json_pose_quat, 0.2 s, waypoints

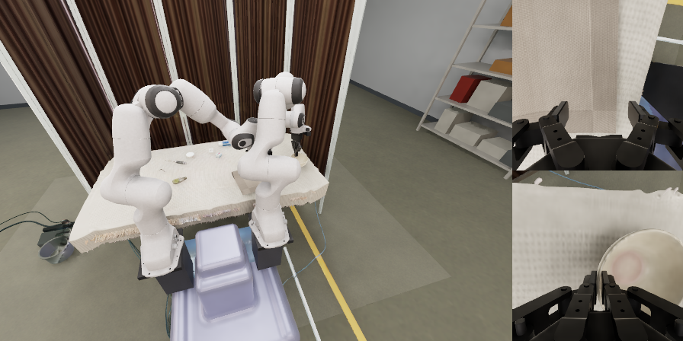R 453 -591 63, -19 1 -98, -98 -1 19, 5. L 260 -260 111, 1 -1 -100, -99 -14 -1, 68. Camera -645 -38 874, 76 -19 -62, -25 -97 -1
{"right": {"position": [0.453, -0.591, 0.063], "rotation": [0.063, 0.706, -0.702, -0.071], "gripper": 0.005}, "left": {"position": [0.260, -0.260, 0.111], "rotation": [0.001, 0.755, -0.656, 0.006], "gripper": 0.068}}

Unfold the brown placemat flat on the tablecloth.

{"right": {"position": [0.456, -0.596, 0.058], "rotation": [0.069, 0.706, -0.702, -0.070], "gripper": 0.000}, "left": {"position": [0.256, -0.317, 0.069], "rotation": [0.000, 0.757, -0.653, -0.002]}}
